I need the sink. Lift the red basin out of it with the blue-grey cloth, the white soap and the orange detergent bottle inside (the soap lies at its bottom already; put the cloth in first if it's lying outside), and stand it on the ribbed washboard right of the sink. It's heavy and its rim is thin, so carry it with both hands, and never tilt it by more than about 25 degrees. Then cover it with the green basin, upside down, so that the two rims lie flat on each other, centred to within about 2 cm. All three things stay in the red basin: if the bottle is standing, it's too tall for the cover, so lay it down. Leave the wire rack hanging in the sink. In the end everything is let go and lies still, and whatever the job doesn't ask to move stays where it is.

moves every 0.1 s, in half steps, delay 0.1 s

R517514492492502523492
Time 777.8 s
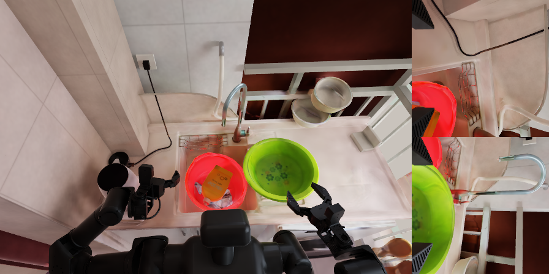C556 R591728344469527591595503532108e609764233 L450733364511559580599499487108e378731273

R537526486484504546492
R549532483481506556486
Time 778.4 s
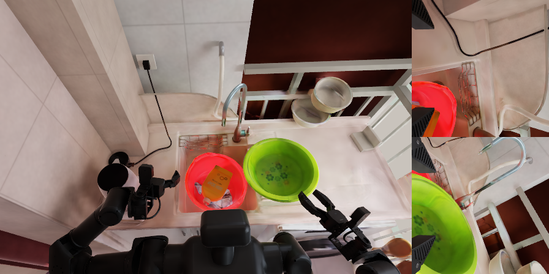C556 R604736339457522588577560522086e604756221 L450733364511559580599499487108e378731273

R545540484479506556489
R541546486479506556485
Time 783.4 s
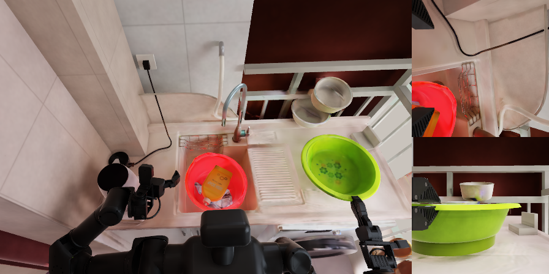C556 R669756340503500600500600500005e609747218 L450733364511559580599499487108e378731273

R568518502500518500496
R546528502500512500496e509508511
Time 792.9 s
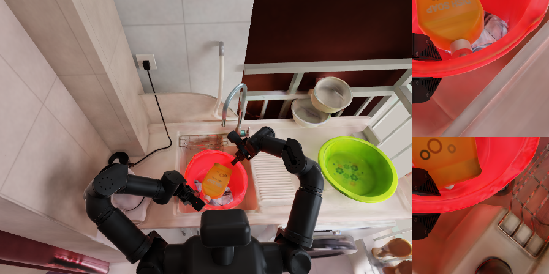C556 R538802409478596515573506568025e587688343 L481802354522595522433531433022e406684319

R504452500 L500452502
R508424501 L504426502500502500490
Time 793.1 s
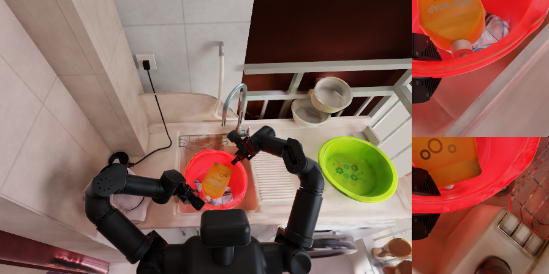C556 R538798409479597515573506568026e587686342 L481798354522595522433531432022e406682317

R510410501502504500490 L504412504500504500490
R514398501 L507402505502506500490
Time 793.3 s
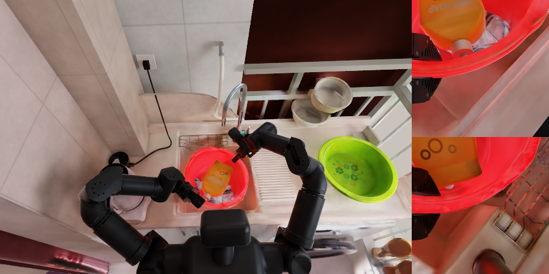C556 R539787408479597515574506567026e588680338 L482787354522595521432530433022e404678311

R514392503502504500490 L507398507
R516392502502504500490e513462471 L509396507502506500490
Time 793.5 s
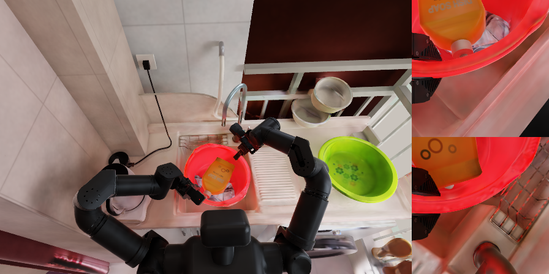C556 R540779408479597515575506566026e589677336 L482779354522595521432530434022e403676307

R516392504502506502490e513466473 L509396509502506500490
R522400504502506502490 L515402511502506500490
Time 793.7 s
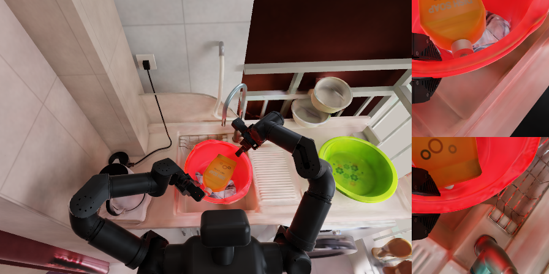C556 R542769407479597515576506565026e589673333 L483768355523595520430530435022e402673303

R528404501504506500490 L519410510502508500490
R544422496504508500490 L529426509502510502490
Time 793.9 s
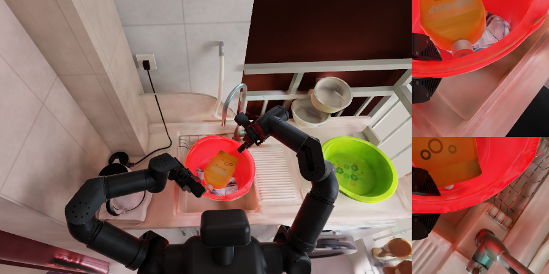C556 R545760407480597516577506563026e591670330 L485759356524595520429531436022e403671301

R556434493502510500490 L539438508502510502490
R573458483500512500490 L555458503500512500490
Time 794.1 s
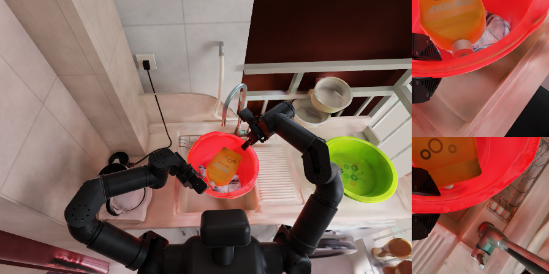C556 R553752405481597517580505560026e594667326 L490752357524595519427531439022e407667301

R582472478500512500490 L562474502498514500490
R596488475498514500490e567508466 L574488501498514500490
